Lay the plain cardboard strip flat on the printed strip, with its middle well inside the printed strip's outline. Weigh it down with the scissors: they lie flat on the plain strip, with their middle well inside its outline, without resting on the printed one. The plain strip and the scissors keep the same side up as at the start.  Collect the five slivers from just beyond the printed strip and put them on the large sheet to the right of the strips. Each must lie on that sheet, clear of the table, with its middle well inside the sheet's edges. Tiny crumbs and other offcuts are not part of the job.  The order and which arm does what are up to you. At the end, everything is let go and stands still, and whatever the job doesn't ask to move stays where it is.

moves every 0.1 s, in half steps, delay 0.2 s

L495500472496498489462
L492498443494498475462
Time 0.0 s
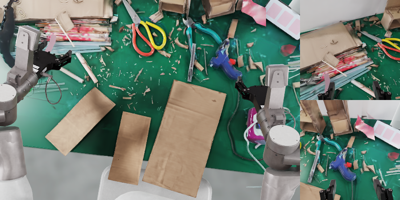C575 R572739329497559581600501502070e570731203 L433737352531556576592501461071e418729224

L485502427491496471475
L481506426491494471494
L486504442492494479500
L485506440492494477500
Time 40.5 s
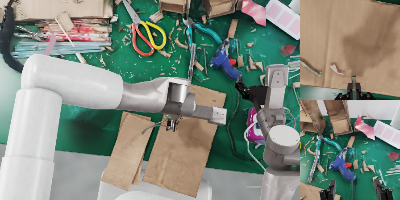C575 R572739329497559581600501502070e570731203 L516778306500600500487500401006e450665301

L511510492498502500495
L507508495e518494497
L504504497500500500514e512492498
L501500504502500502513
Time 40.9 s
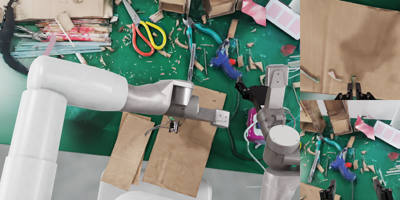C575 R572739329497559581600501502070e570731203 L518780304500600499486499401006e452666301

L500500502500500500510
hold
hold
hold
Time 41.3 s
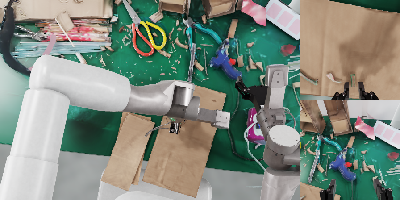C575 R572739329497559581600501502070e570731203 L518780304500600500486500401017e453665301

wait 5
L500488500
L500478500
L476474514500504500500
L454476528500508500500
L458486528
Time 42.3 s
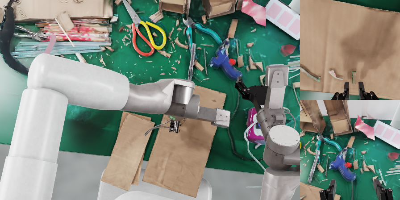C575 R572739329497559581600501502070e570731203 L517776305500600499484499401017e451662301

L458492528
L448496529500504500500
L438496541
L440498539500504502500
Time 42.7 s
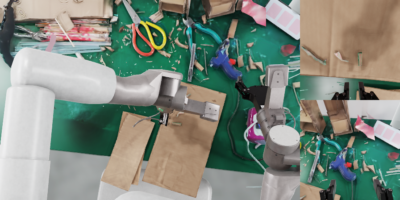C575 R572739329497559581600501502070e570731203 L507774312500600500481500402017e445657301

L440498539e447500499
L439498537500502500500e443508498
L441502533498500498500
L441504533498504500500
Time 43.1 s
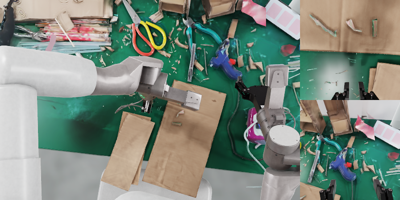C575 R572739329497559581600501502070e570731203 L495773321500600501479501402017e437654301

L442502539
L446502538502502500500e452516492
L451504533e450524491
L463506519498500498500
